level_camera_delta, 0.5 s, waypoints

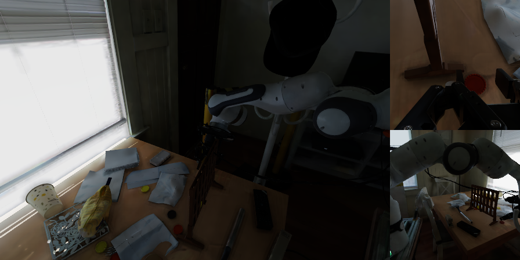R 55 598 630, -31 70 -64, -90 0 44, 48. Camera 642, 1 53 85, 100 -3 0

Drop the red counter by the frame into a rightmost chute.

R496535494500500500499
